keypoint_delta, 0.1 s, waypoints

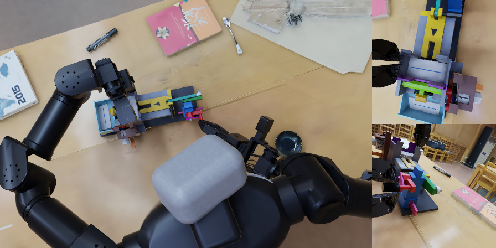R 57 1314 217, -71 42 57, 58 81 12, 15. L -189 1269 313, 6 100 7, -93 8 -35, 3. Camera 1403, 0 99 16, 100 0 0

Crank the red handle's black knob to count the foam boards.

R498493500508510502490485499 L500509495502499500494500497
